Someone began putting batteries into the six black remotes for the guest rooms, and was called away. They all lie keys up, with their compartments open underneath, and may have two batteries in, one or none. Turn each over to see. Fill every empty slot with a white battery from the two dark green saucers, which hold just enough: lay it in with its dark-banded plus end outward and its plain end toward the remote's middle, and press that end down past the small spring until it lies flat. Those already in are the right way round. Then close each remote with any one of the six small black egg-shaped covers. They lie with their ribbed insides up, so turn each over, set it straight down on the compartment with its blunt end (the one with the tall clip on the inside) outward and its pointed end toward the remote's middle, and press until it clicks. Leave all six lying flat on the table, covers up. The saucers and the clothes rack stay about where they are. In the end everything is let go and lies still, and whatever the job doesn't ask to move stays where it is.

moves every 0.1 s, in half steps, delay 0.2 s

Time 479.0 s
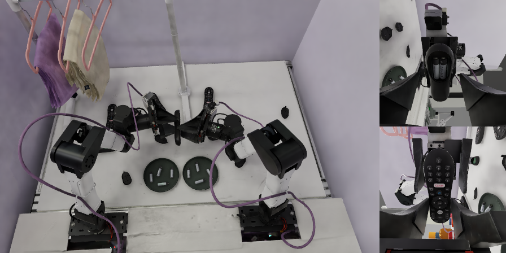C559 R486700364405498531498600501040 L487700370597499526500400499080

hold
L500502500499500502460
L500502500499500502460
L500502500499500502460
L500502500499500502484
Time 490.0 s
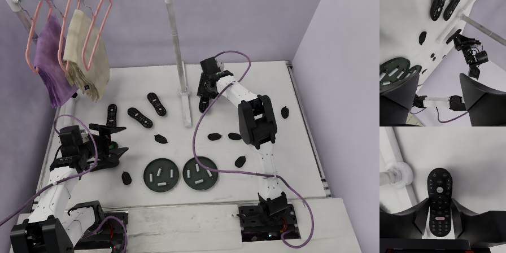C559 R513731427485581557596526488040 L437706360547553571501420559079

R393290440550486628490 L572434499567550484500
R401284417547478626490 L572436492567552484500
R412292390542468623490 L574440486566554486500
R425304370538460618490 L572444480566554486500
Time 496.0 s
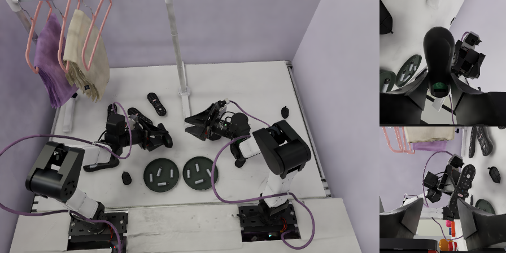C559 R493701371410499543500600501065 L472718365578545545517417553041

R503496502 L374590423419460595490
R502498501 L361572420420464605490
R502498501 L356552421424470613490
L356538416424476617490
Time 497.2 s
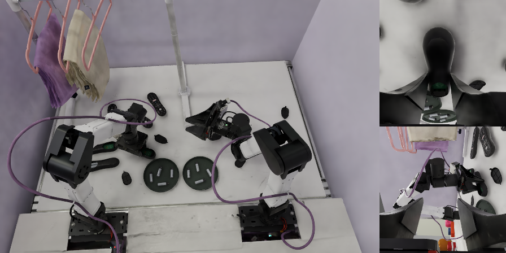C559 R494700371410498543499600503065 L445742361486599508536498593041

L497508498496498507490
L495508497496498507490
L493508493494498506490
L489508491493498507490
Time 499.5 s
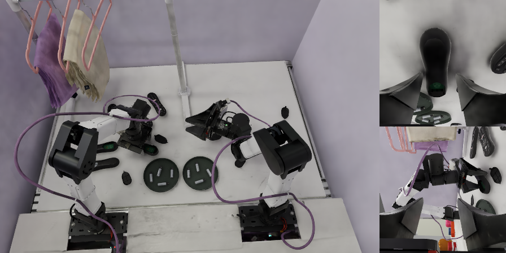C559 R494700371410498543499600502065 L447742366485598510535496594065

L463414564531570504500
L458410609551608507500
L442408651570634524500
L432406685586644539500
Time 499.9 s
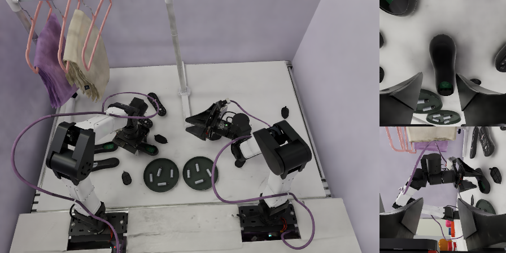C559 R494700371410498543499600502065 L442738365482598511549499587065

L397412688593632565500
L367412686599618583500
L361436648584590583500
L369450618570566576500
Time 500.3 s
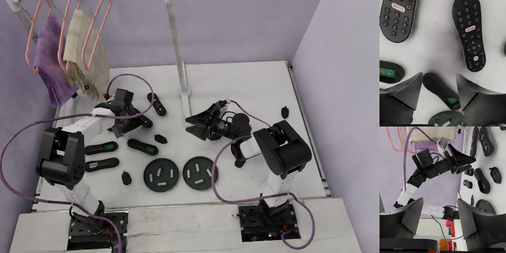C559 R494700371410498543499600502065 L433733382486590542586490549065

L407456580551542554500
L442462553536526533500
L474460543528516516500
L487464535523512508500
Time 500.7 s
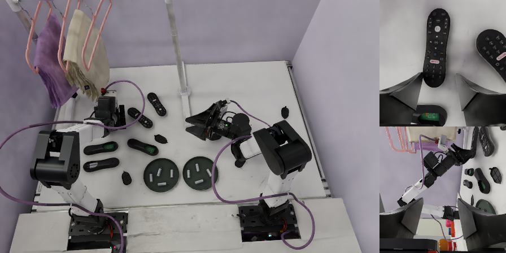C559 R494700371410498543499600502065 L410736393478571567598515516065

L495462533521508504500
L496464531521506501500
L497464527519506500500
L497466527517506499500
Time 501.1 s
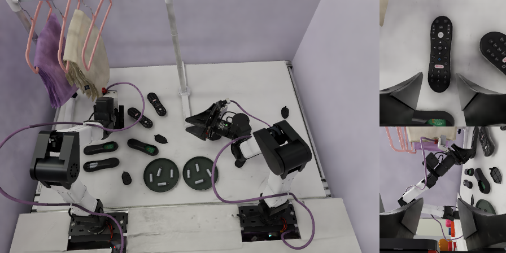C559 R494700371410498543499600502065 L409735394477567571597520512065

L499468523516504498500
L503470521514504497500
L506474516511504498500
L507478512508504498500
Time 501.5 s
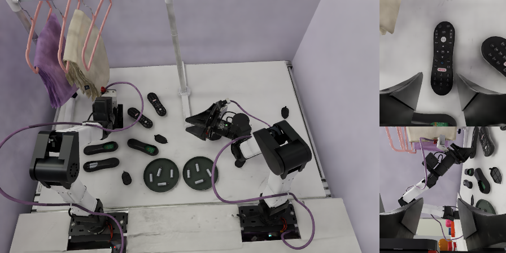C559 R494700371410498543499600502065 L407734396477564573597521512065

L504482505
L503488502
L500494500
hold
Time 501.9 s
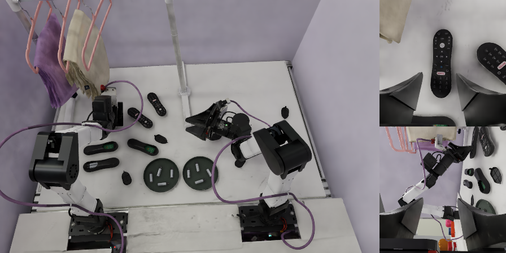C559 R494700371410498543499600502065 L408731398479561576597519511065

L499506497
L499506497
L499506497
L499506497
L501506496
L501506496
L499506497
L499504497
L499504497
L499504497
L501504498
L502508504501502498500
L503510509504504498500
L505526508504506498500
L502538508506506499500
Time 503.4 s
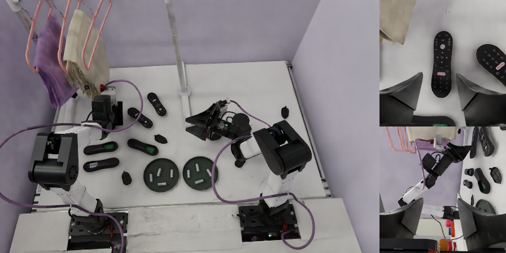C559 R494700371410498543499600502065 L408731398479561577598519511065

L499548504500506500500
L497548498496504502500
L498528503
L498510506
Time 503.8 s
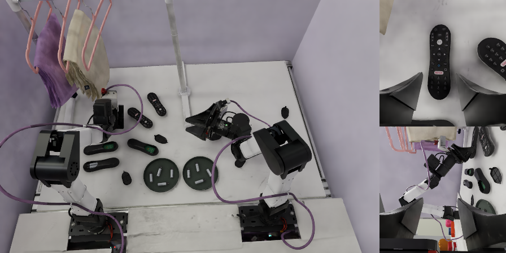C559 R494700371410498543499600502065 L408736397481562576598519509065

L499504509
L500506507
L500506507
L498508506
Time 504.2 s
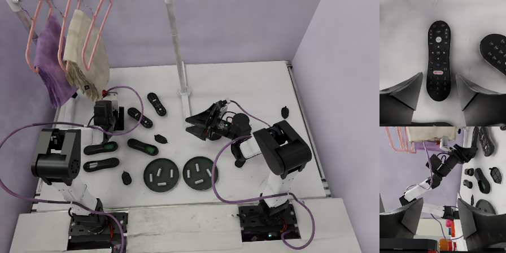C559 R494700371410498543499600502065 L408738397482562576598519508065

L499506504
L499506502
L500506500
L499506497
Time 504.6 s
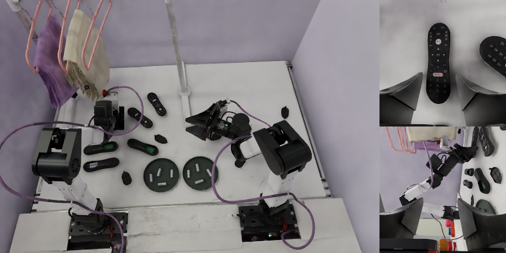C559 R494700371410498543499600502065 L408738398482561577598519508065

L499506497
L501506496
L501506496
L499506494
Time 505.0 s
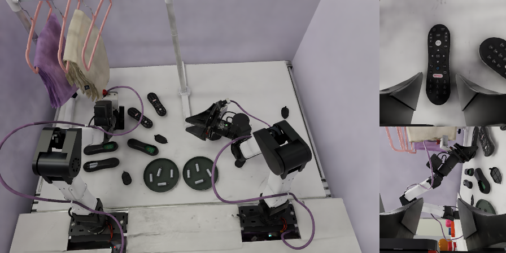C559 R494700371410498543499600502065 L408738398482561577598519508065

L499506494
L499506494
L501506496
L501504496
L501504496
L501504496
L499504494
L501504496
L501504496
L501504496
L501504496
R502502501499496502514 L501504496497500501460
R503502499500490500514 L499504497497500501460
R506502499500488500511 L499502497498500499472
R506502502500486500500 L498500499500500500482
R505500503500484500500 L500500500500500500482
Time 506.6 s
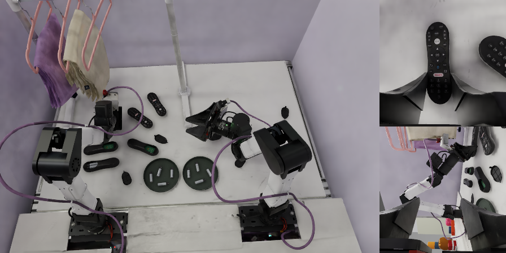C559 R494700371409498542499600502078 L409739398482561577598519507044

R503498507502482501500 L498500499500500500482
R503498507500482500500 L501484498
R502500504500482500500 L504468498501500498490
R501500503500482500500 L534442481509498482490
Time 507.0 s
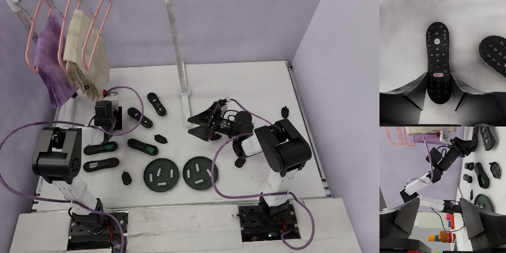C559 R496700370406498535499600502079 L409739398482561577598519507044

R498502503498482499500 L565416470519496467490
R497504505498484499500 L609396456535494442490
R497504505496484499500 L649378458551494421490
R497506505496484499500 L669374460555492404490
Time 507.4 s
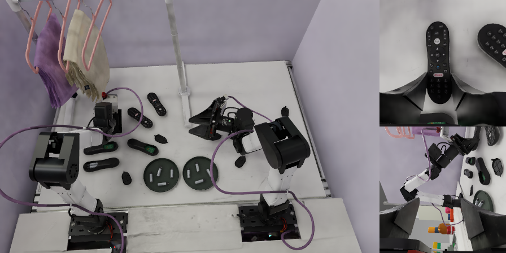C559 R496700370404498527498600503079 L411737391484565574599514508044

R497508505496484499500 L673372465555492393490
R497506505497486498500 L675364473549492384490
R497506505497486498500 L675360473546494377490
R494504506497488498500 L678354472536498371490
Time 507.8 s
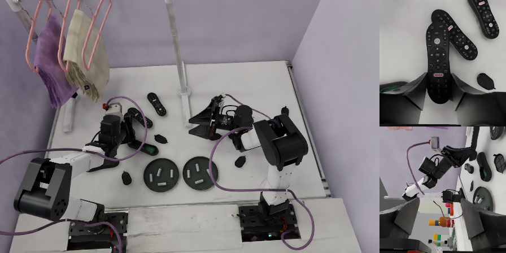C559 R496700369402498519498600503079 L434729378505558582597477510044

R493506507497488498500 L680350469530502369490
R490508508496492499500 L679346466521506366490
R487508508496494499500 L680340462514510364490
R483506508 L650350471512510379490
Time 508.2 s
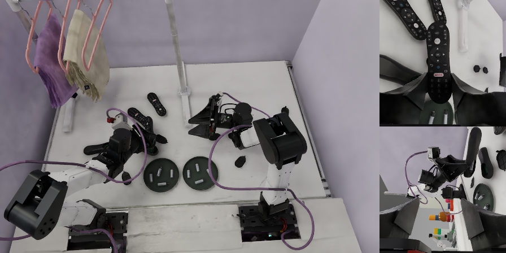C559 R496700368401498514498600503079 L456723370527546584579439509044

R480502509 L621364479508508396490
R478500507 L573378495512502422490
R474500507 L540386505516500442490
R472502506 L520396510521496456490
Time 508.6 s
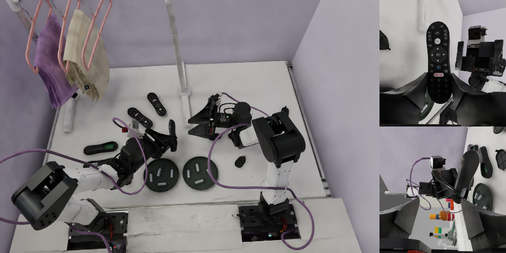C559 R495701369401498512498600502079 L481714361551531580540409510044

R473502509 L514408511520498465490
R459502512 L511418509520498473490
R443504511 L511422509519498474490
R441504510 L509426508520498477490
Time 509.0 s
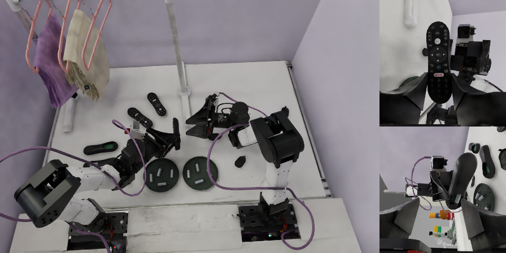C559 R493700368401498510498600503079 L484710362553525581529405511044

R447506511496504499500 L508434505518500480490
R469506515497506498500 L507442504517500485490
R479506517497506498500 L508454503515502488490
R485504516497506498500 L506470502509502494490
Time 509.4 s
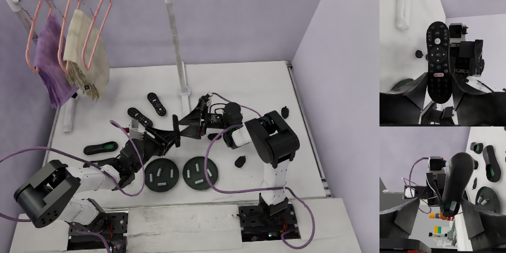C559 R487700367400497509498600503079 L484706363553520582524403508044

R487504513 L504488501
R485502512 L503498499
R486502510
R487502508
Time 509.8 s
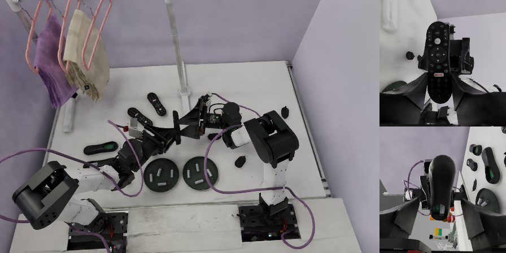C559 R486701368401498511498600501079 L484701363554513583519402503044

R493504507
R498506503
R499504502
hold
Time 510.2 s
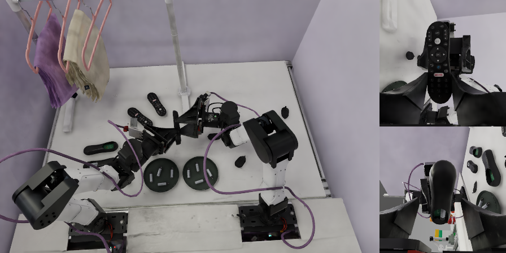C559 R484701369401498512498600501079 L485701363554513583519402503044

hold
L500504500
L500506500
L500506500
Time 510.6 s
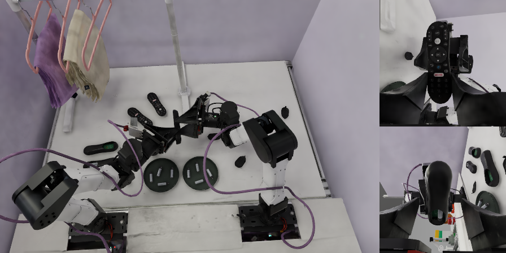C559 R484701369401499513499600501079 L485700363554512583518402502044

L500504500
hold
hold
hold
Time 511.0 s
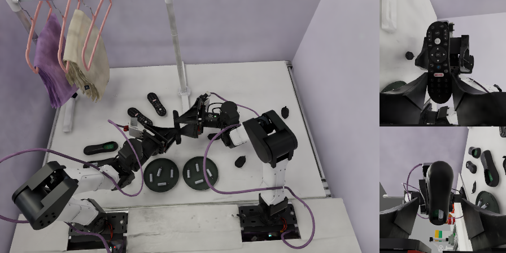C559 R484701369401499513499600501079 L485700363554513583519402503044

hold
hold
R501500498500498500460
R501500498500498500460
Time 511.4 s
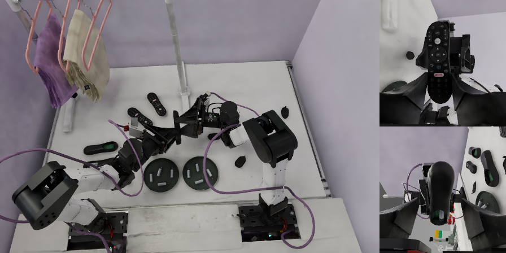C559 R484701369401499513499600501079 L485701363554513583519402503044

R501500498500498500460
R501500498500500500484
R501500498500500500486
R501500498500500500487
